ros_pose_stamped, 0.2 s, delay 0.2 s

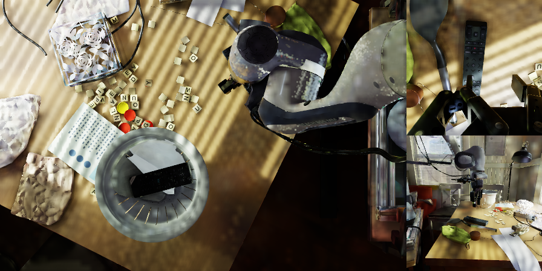R 440 -102 116, -1 0 -100, 78 62 0, 60. Camera 533 94 1313, 0 -4 -100, -100 -1 0
pose: {position: {x: 0.4397, y: -0.1021, z: 0.1161}, orientation: {x: -0.435, y: -0.900, z: 0.000, w: 0.003}}
gripper: {position: 0.0598}

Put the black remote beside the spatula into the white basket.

pose: {position: {x: 0.4235, y: -0.1218, z: 0.0773}, orientation: {x: -0.474, y: -0.881, z: -0.002, w: 0.000}}
gripper: {position: 0.0601}
